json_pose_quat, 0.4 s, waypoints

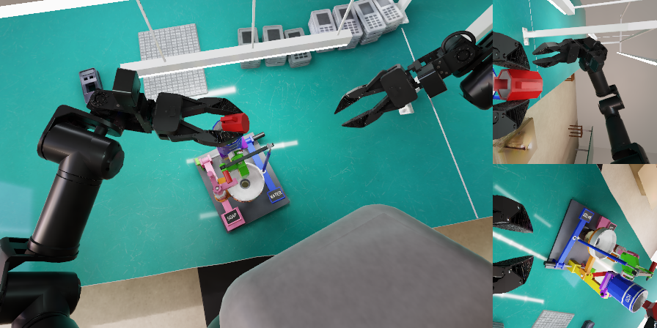R 414 -246 221, -8 73 -68, 83 43 37, 32. L 397 18 338, -27 -96 -10, -96 28 -2, 38. Camera 168 51 861, 27 -6 -96, -21 -98 0
{"right": {"position": [0.414, -0.246, 0.221], "rotation": [0.222, -0.414, -0.816, -0.337], "gripper": 0.032}, "left": {"position": [0.397, 0.018, 0.338], "rotation": [0.532, 0.442, -0.596, 0.409], "gripper": 0.038}}

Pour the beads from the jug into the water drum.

{"left": {"position": [0.398, 0.019, 0.337], "rotation": [0.538, 0.438, -0.590, 0.413], "gripper": 0.000}}
